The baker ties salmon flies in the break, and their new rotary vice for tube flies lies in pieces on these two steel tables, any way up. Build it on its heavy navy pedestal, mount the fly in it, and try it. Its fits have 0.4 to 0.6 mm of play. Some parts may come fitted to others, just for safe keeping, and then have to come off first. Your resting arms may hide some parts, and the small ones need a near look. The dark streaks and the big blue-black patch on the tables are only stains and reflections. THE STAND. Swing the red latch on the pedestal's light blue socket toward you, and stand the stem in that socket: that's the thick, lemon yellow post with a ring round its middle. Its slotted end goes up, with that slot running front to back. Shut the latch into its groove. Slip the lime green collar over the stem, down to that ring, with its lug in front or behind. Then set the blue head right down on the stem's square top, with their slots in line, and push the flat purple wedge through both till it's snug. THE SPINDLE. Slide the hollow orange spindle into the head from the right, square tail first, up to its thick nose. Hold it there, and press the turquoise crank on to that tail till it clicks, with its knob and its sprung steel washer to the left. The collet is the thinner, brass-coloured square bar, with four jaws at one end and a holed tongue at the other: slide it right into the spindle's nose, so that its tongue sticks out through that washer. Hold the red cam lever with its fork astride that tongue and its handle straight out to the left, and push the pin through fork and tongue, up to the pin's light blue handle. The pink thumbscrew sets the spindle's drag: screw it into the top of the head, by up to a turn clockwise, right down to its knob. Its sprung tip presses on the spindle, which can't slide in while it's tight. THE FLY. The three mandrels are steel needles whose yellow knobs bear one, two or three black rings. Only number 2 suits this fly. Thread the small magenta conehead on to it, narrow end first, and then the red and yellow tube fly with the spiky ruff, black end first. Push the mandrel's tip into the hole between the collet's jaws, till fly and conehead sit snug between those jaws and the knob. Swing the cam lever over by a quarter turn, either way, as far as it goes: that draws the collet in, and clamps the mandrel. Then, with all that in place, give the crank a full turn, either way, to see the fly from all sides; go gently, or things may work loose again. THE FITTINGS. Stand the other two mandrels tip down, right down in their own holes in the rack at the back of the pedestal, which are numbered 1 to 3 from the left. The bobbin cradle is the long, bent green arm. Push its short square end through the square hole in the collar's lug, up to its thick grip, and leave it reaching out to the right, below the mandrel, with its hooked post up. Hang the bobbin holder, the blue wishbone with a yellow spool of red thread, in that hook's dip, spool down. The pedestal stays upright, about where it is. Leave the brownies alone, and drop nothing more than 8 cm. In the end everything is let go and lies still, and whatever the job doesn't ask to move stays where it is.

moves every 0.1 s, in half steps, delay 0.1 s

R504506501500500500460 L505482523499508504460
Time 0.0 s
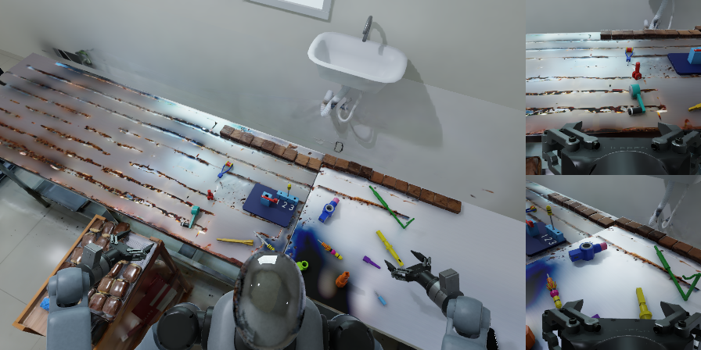C557 R624775345476559577594497533103e609747204 L399777363538557573589500453104e391746221

R508512503502498500460 L509464547497516508460
R511516505502498502460e512466498 L508454557497520508460e427434571
R508510503500500502460e511454494 L501474534497510505460e457434538
R510516499498500500471 L501480534497510506460
R512516502500498500483 L508468545497516508466
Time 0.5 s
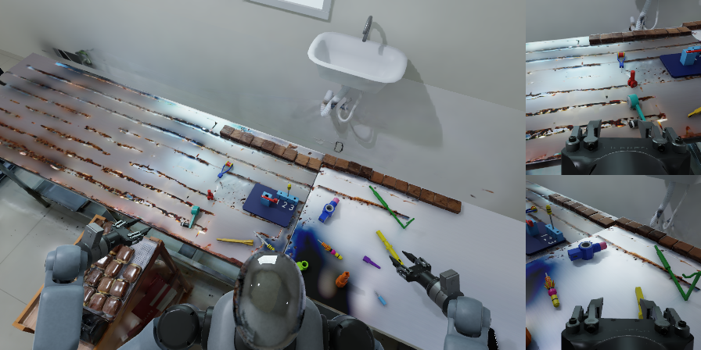C557 R626778346474558577594497534038e610742204 L402769373544561566582504442037e379735234

R512518502500498500495 L510460555497518510481e452450579
R515520504e513476504 L517470548495518511492e462448574
R515522504502498502500e515474506 L530482544495520511500
R516526502 L546490540495522511500
R516522502500498502500 L554494537495524511500
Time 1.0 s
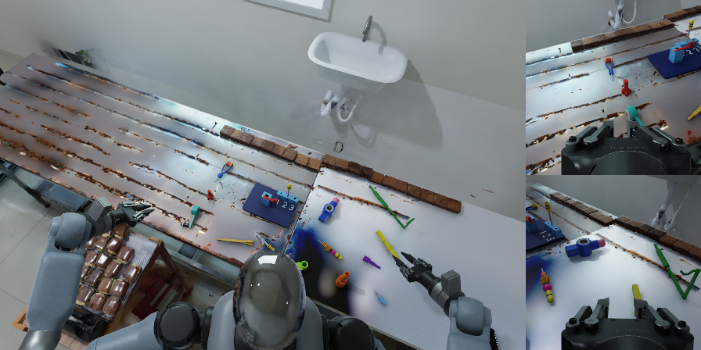C557 R628782347473557577593497536034e613739206 L408763384548567556570509429018e370728251

R513516504 L551496533495522511500e480482575
R513516504 L552500529495520509500e486486571
R511516505502498502500 L560508526495520511500
R513516504 L568510525495522511500
R510510501 L540504515497514506500
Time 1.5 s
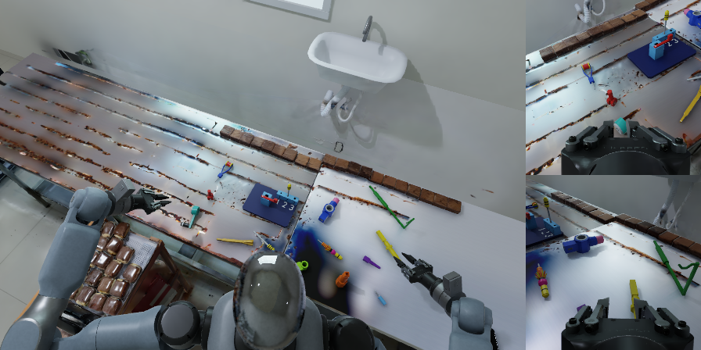C557 R631786348471556577593497537034e615739207 L423763391552574544554512417018e366725270

R508510501 L538506513497512506500
R508512503502498502500 L551512517497516508500
R511516505 L575514518495524509500
R508510503 L542508512497514506500
R508510503 L542508512497512506500
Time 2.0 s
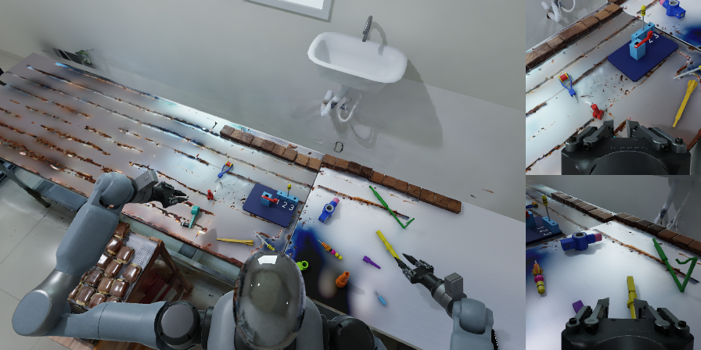C557 R633789348469555578592498538034e616740209 L437766395552579533539512409018e366726286

R511512505502498500500 L553514515497516508500
R513516504 L575514516497520508500
R508512503 L542508512497512505500
R508510503 L544510510497512505500
R511512505502498502500 L553516515497516508500
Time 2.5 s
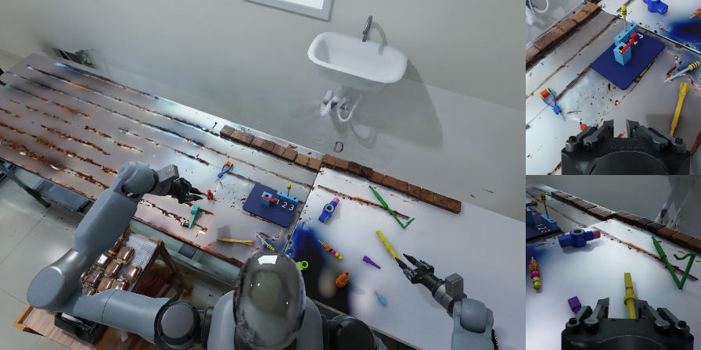C557 R635792349469555578592498539034e618740210 L450769398551582525527512404018e369727301

R513516504 L572518512497520510500e525478575
R508512501 L542510510499512506500e516476544
R508510503 L542508510499512506500
R509512505502498500500 L554514513497514506500
R513516504 L572520510495520509500
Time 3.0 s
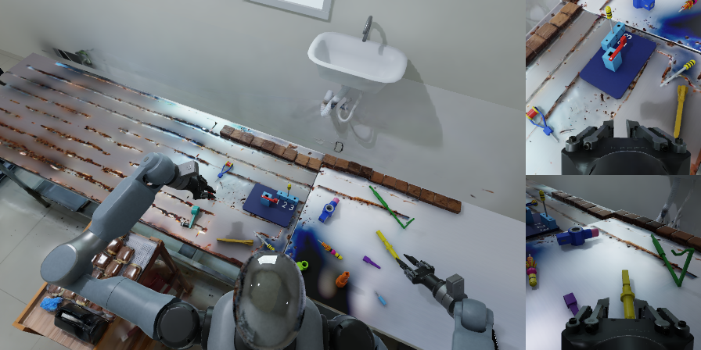C557 R637795350467553578592498540034e619741212 L463773400548586516512511401018e374723315

R508510501 L540512511497512506500e524472543
R508510501500498502500 L542510512499512506500e528464543
R508512503 L551512517499514508500
R513516504 L570518512495520509500
R506508503 L540512509497512506500
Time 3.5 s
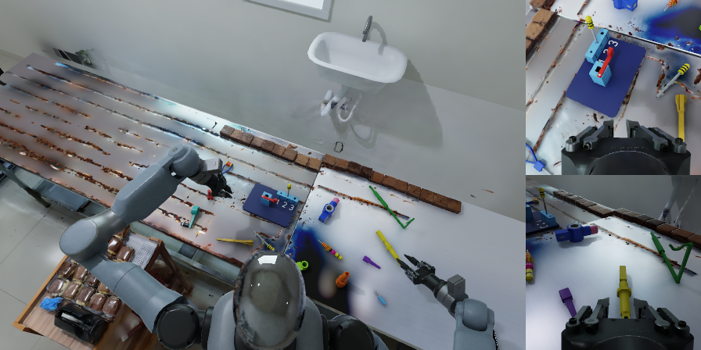C557 R639798351466553578591498541034e621741214 L478777402544590507497509400018e383717330

R505506503502498500500 L540512513499510506500e537462537
R505506505 L555516515497514508500e553452549
R506508503 L569518515497520510500
R504504501 L540510513499512504500
R502504502 L538512513499510506500
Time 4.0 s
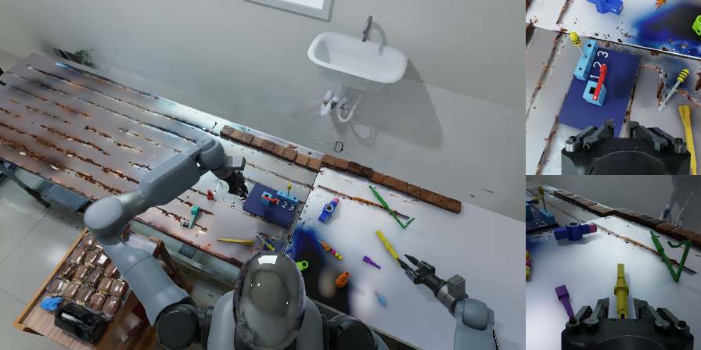C557 R640800351465552578591498542034e623742216 L492781404538592499483506402018e396710344

R503504504 L552518513495514509500e569462543
R505506503 L572520510495520509500e590454550
R504504501 L537510517499510506500
R502504502 L537510517499510506500
R503502504 L546514514497514506500
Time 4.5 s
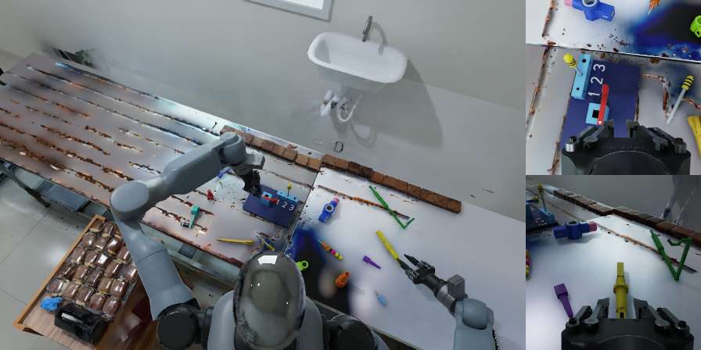C557 R640801352465552578591498542034e623742216 L504785407531595492470502405018e413704353

R503502504 L554516511497514506500e577476530
R503502504 L536516513499508506500e565472517
R502502502 L522506515501506506500
R501504504 L519506507
R501504506 L517512506500504502500
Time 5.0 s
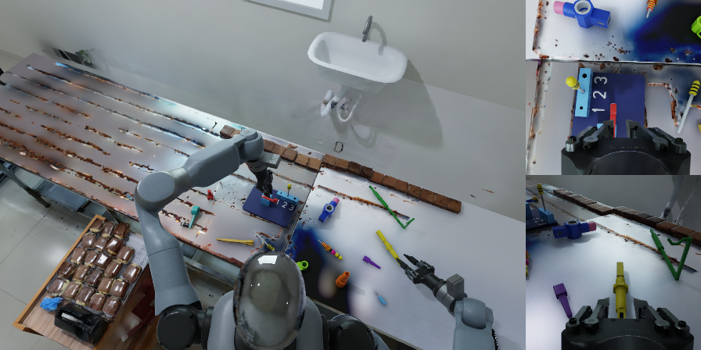C557 R640802352465552578591498542034e623742217 L514788408526596488461499408018e426700358

R501502506 L514514502
R501502504 L512512502498504502500e527486502
R501502504 L508510503e524482501
R501502504 L507506505
R501500504 L507504505500502500500
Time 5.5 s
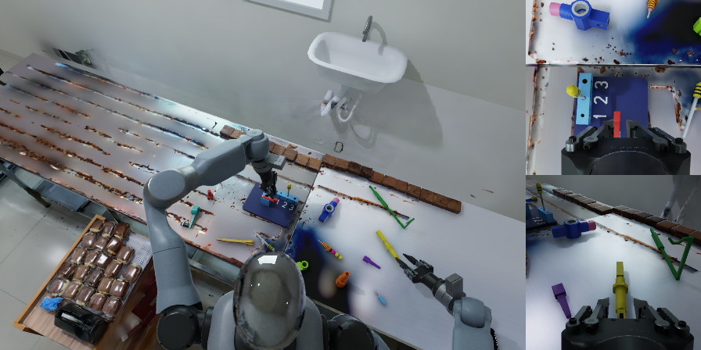C557 R640802353465552578591498542034e624742217 L517791409524596486459497409018e432699360

R501502504 L508504503
R501502504 L508506501
L506506499
L504504499e512492500
Le510490499
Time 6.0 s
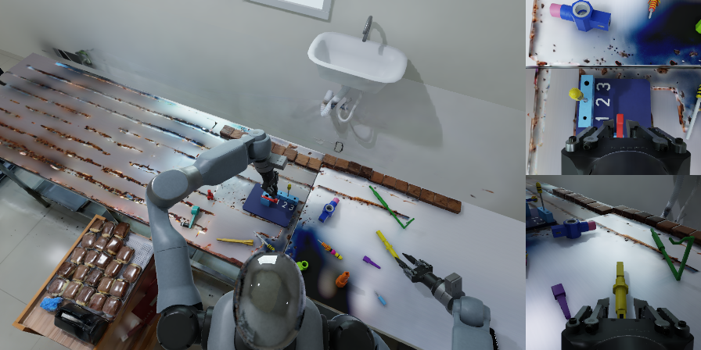C557 R639803354465552578591498542034e624742218 L519792409524596486458497409018e434699360

hold
hold
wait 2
L502510498500502502500
L504518497
L507534495
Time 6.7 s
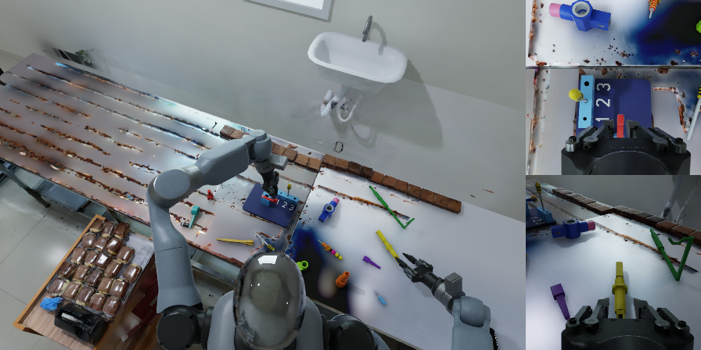C557 R640803354465552578591498542034e624742218 L519792409524596486457497410018e435698360

L505544495
L498530486500514500500
L491512481500528500500
L490500483498534500500
L486500486498534502500
